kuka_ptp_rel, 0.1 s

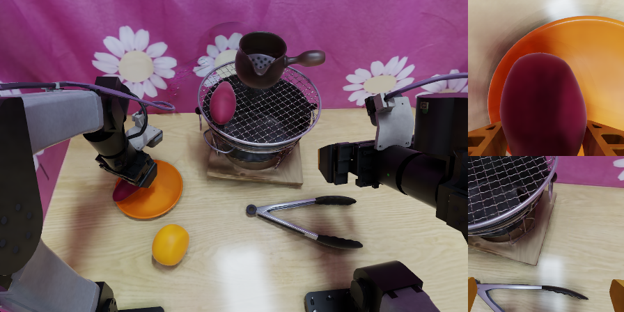R joints 6 34 44 -50 1 1, 214 -208 215, 76 7 -65, 9 -100 0, 92. L joints -3 95 56 -44 4 27, 300 203 39, 13 -8 -99, -50 -86 0, 48. Camera -49 44 585, 58 -10 -81, -9 -99 6

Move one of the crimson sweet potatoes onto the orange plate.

R: GRIP(93.0)
L: PTP_REL {A1 0.01, A2 -0.09, A3 0.03, A4 -0.05, A5 0.00, A6 0.01}
L: GRIP(43.3)
